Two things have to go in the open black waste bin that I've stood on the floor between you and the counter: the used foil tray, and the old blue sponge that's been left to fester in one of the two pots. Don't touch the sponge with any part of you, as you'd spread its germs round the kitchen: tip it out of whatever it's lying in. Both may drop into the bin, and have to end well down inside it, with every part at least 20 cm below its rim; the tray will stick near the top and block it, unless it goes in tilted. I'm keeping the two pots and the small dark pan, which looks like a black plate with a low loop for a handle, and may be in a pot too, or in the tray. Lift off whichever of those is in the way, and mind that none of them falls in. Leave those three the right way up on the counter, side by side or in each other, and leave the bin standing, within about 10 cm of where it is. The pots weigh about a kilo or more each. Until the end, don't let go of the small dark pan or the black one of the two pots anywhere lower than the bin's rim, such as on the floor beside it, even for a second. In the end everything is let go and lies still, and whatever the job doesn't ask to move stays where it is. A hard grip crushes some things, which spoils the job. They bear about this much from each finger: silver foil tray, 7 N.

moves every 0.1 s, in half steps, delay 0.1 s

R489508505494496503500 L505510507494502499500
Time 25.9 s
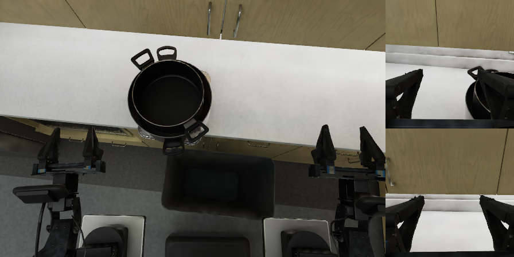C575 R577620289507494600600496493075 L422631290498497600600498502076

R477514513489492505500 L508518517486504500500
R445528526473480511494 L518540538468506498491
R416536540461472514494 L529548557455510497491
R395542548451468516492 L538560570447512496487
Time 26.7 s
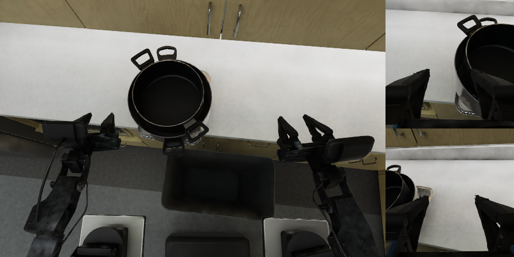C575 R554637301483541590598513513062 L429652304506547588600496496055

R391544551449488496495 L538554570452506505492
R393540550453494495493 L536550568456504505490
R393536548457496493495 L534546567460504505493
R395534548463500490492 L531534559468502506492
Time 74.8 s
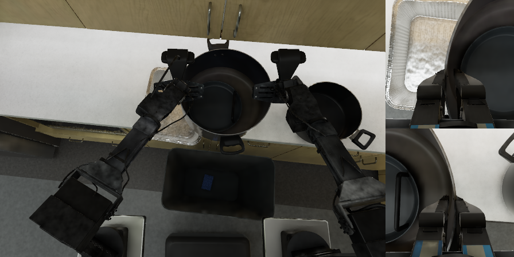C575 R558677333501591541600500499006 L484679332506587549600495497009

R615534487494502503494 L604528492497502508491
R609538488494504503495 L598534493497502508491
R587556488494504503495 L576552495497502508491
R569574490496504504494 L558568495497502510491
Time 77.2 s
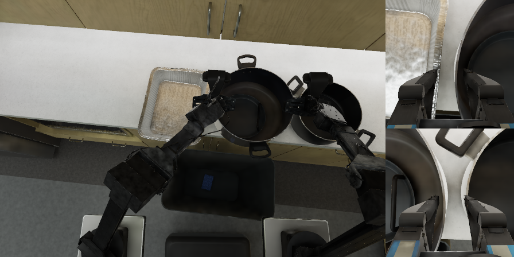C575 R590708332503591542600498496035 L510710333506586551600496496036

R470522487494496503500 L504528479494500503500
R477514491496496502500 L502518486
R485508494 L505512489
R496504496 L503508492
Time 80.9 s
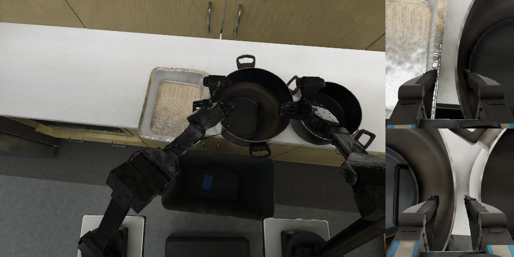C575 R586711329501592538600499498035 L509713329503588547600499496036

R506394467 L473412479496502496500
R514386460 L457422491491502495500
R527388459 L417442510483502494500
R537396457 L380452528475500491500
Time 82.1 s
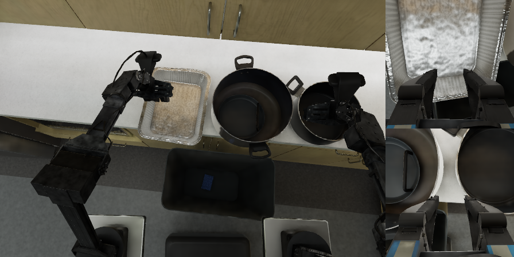C575 R592680316501592539600500499035 L460699332536593511593465489036

R504490500 L393566530501494454500
R504490500 L399572530505492455500
R504492500 L414564526508492461500
R502496500 L428558522508492467500
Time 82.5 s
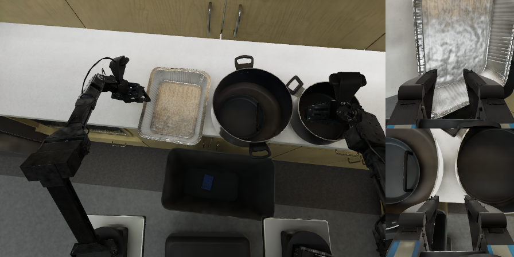C575 R593679316501592539600500498035 L441711336559580511581442490036

L453540515507494475500
L471528513506494483500
L487514510505496491500
L495506509
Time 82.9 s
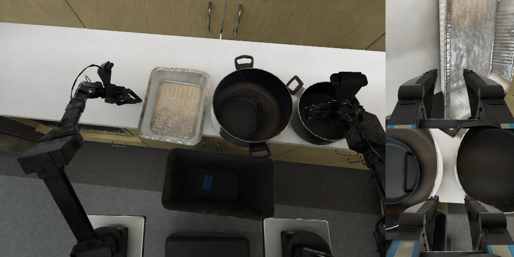C575 R593679316501592539600500498035 L434717338568571516573432490036

L497504506
L496504504
L498504504
L496506504
L494504505
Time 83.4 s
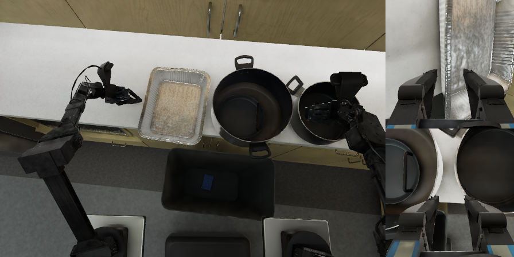C575 R593679316501592539600500498035 L434718338569570516572432489036

L496500504
hold
hold
hold
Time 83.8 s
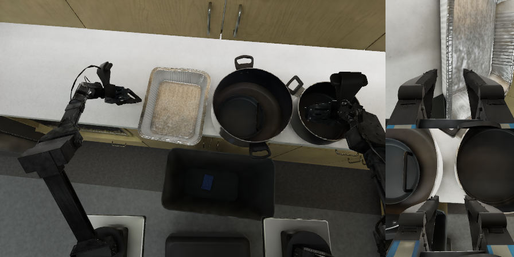C575 R593679316501592539600500498035 L433718338569570517572431489036

L506508503
L515516504
L527530509
L542540511
L552544512
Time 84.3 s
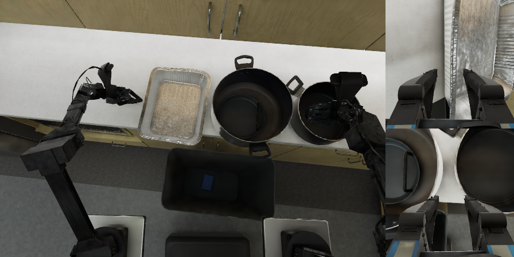C575 R593679316501592539600500498035 L434722340569570518572431491036

L556544512
L553540508
L547538509
L539530506
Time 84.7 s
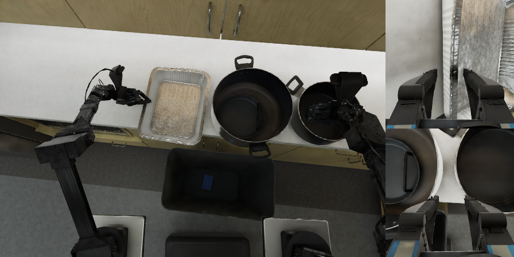C575 R593679316501592539600500498035 L442729341569570518572431490036

L531520505
L520510502
L514504500
L510500499
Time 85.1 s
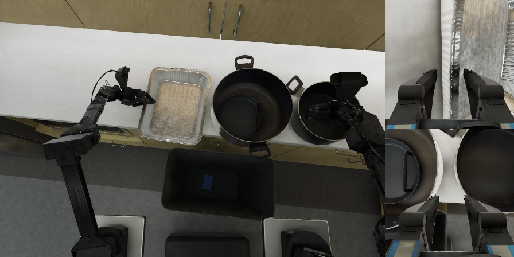C575 R593679316501592539600500498035 L445733342569570518572432490036

L512498499
L510500497
L508500497
L502500500498500498475
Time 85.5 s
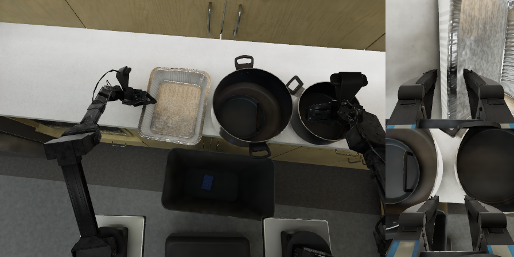C575 R593679316501592539600500498035 L446733342569570517572432489036

L500500498498500498475
L498500500500500500486
hold
hold
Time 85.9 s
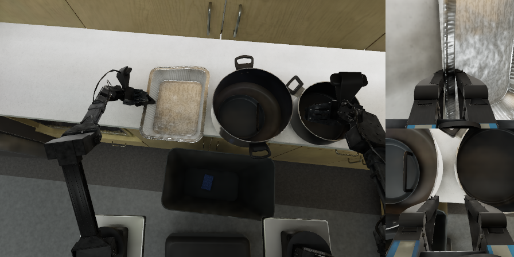C575 R593679316501592539600500498035 L446733342569570517572431490013

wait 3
L500490500
L500482500
L500460500
L500436500
L500424504
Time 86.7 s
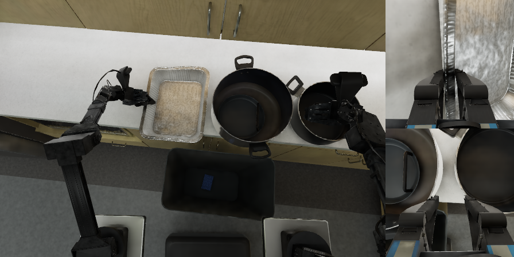C575 R593679316501592539600500498035 L446731342569570516572431490013

L499424506
L500442502
L500454502
L500468502
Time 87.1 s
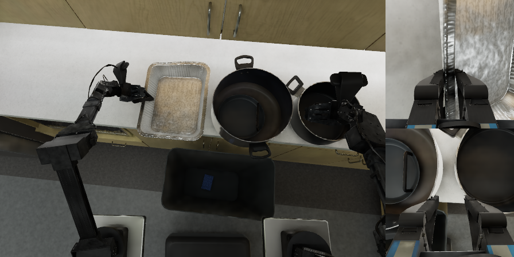C575 R593679316501592539600500498035 L446723342569570516572431490013

L500474502
L498478502
L500480502
L498480504
L498478504
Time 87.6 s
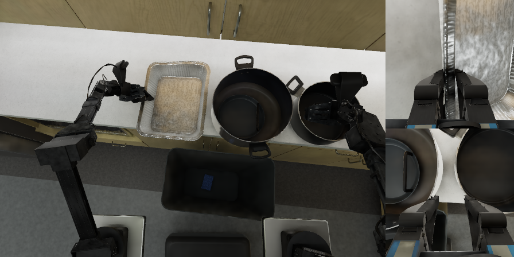C575 R593679316501592539600500498035 L446722342569570516572431490013

L500484502
L502490502
hold
hold
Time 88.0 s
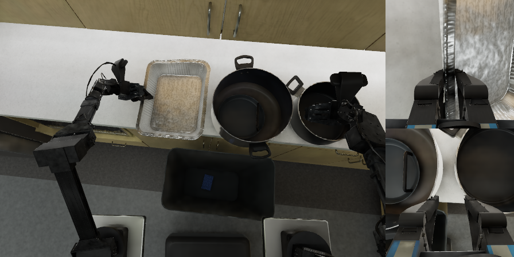C575 R593679316501592539600500498035 L446720342569570517572431490013

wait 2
L499494494
L496492486500496502500
L492476469499490506500
L491466455499486508500
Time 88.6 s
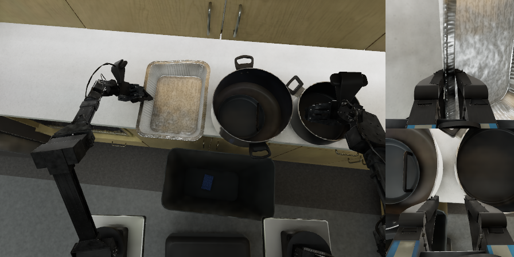C575 R593679316501592539600500498035 L446718340568571517573432491013

L489454437499482510500
L487450425499478512500
L488446415498474514500
L490446409496472519500
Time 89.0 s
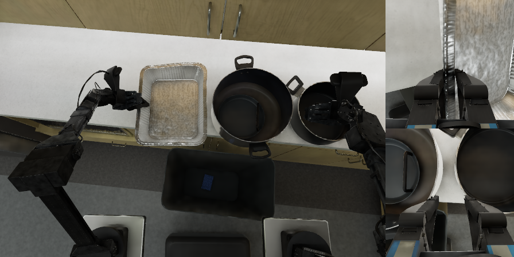C575 R593679316501592539600500498035 L445709329561575525578437500013

L493450402492470521500
L500452397491472523500
L508458394489472525500
L510460396489474527500
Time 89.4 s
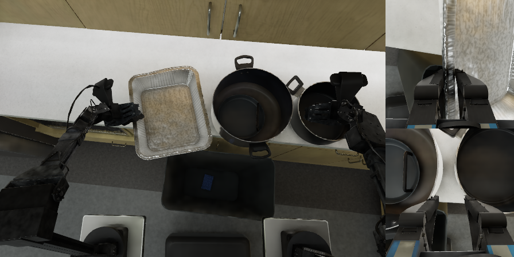C575 R593679316501592539600500498035 L444696313545583532583447519013

L513470404487476528500
L514476412487480526500
L515482420485480526500
L517486424483482526500
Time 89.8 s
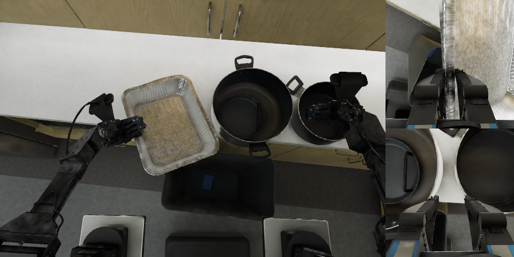C575 R593679316501592539600500498035 L448687297526591533584461538013

L523492421481482526500
L529492418479482527500
L540494413473478529500
L552498410467474530500
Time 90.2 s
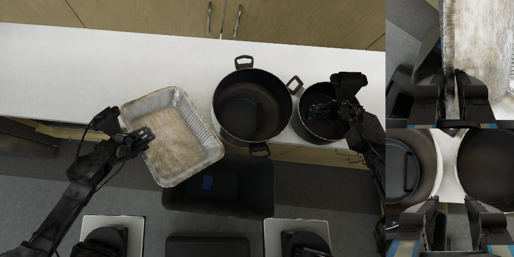C575 R593679316501592539600500498035 L454682283509596526580477556013

L568504408461470531500
L583502414459468529500
L596518421455468525500
L603528428452468522500
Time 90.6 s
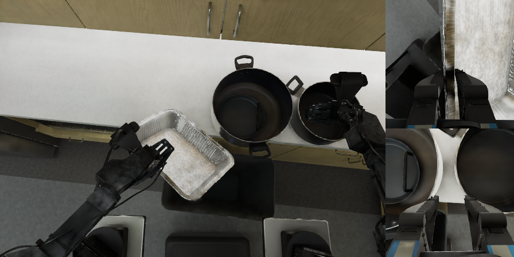C575 R593679316501592539600500498035 L468679267492600505567502574013

L610540437452468518500
L616548444449470516500
L618556454451474512500
L617562463453476509500
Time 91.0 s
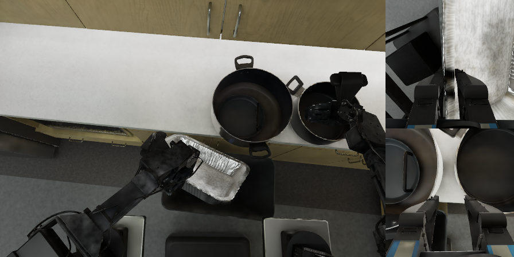C575 R593679316501592539600500498035 L488682257487596476550528582013

L599568471461480509500
L582570479466484506500
L561594485474490505500
L543618489481492506500
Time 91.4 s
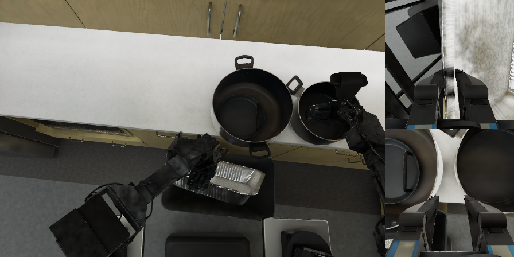C575 R593679316501592539600500498035 L505690254490588454540546579013

L527638489487494506500
L517648490491498505500
L509652491493500505500
L503654490494500505500
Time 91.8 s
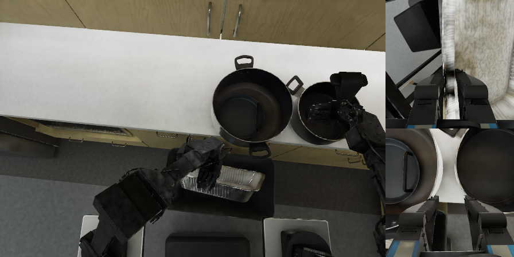C575 R593679316501592539600500498035 L511711253492585448537551578013

L497654490495500507500
L495654491497500506500
L493652493
L491650489
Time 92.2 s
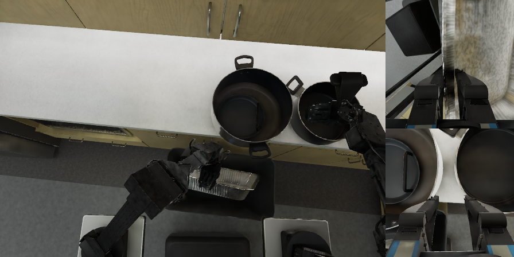C575 R593679316501592539600500498035 L512734253491585448537551578013

L489632489496500504500
L486616487494502505500
L487586489496500504500
L484564486497500506500
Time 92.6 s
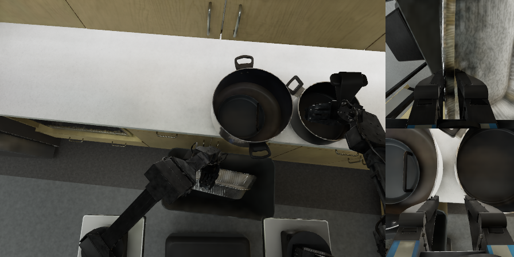C575 R593679316501592539600500498035 L512753253492585448537551577013

L484542486497500506500
L486530487496500504500
L485524488496500504540
L482524486495502507540
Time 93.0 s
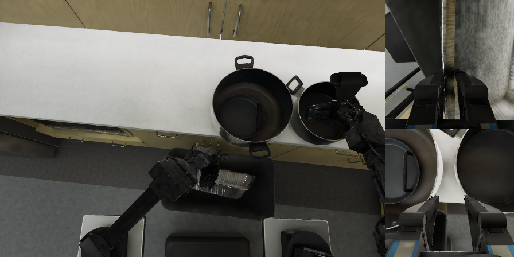C575 R593679316501592539600500498035 L513757253492585448537551578019

L482522486495502507529
L482522486495500507510
L489516489
L491510493
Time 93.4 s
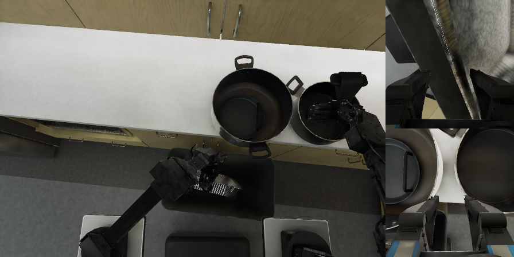C575 R593679316501592539600500498035 L512759252490584447537553577054

L496504498
hold
hold
hold
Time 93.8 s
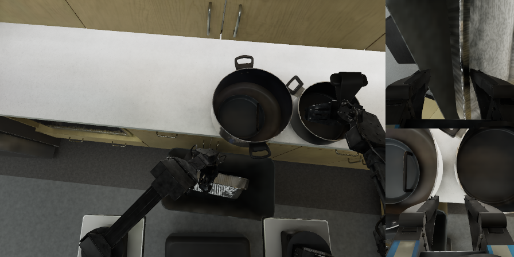C575 R593679316501592539600500498035 L511760252490584446536554576054

hold
hold
hold
hold
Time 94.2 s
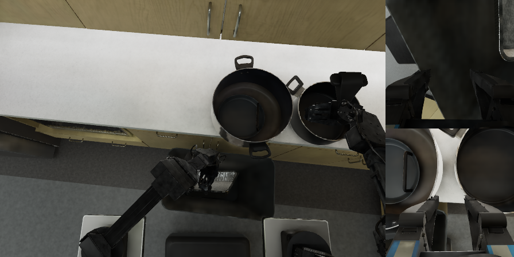C575 R593679316501592539600500498035 L511760252490584446536554576055

hold
hold
hold
hold
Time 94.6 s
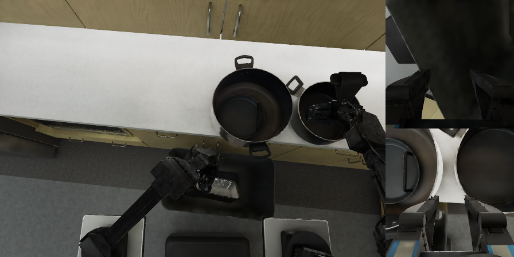C575 R593679316501592539600500498035 L511760252489584446536554576055

hold
hold
hold
hold
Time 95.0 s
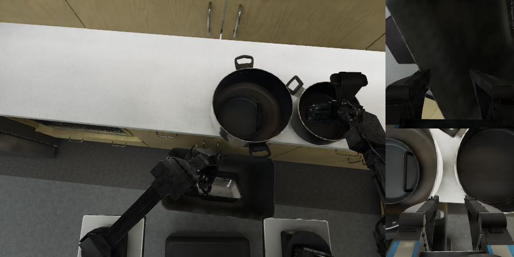C575 R593679316501592539600500498035 L511760252489584446536554576055

hold
L498486500
L498474500
L492438499
L490402503
L483378510502498498500
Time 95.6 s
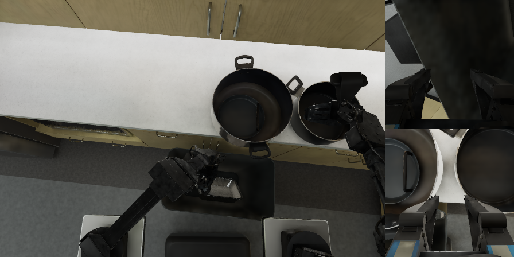C575 R593679316501592539600500498035 L510755251489583446536554576055

L473370513502494498500
L452376522502488498500
L437384527502482500500
L421398535502476500500
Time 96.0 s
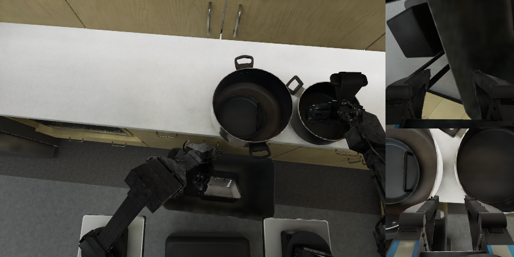C575 R593679316501592539600500498035 L504734254492584446533554578055

L412408538500472500500
L404416539500468500500
L402420539500468500500
L404424537500470500500
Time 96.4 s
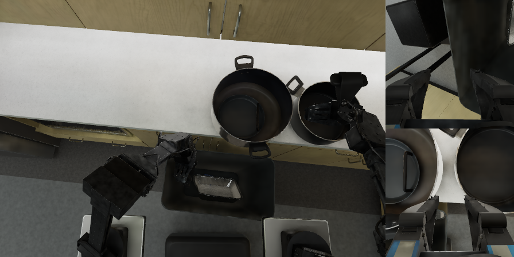C575 R593679316501592539600500498035 L490719262502584445518553583055

L408428537500470500500
L419438529500476500500
L430448522500480500500
L453462513500486500500
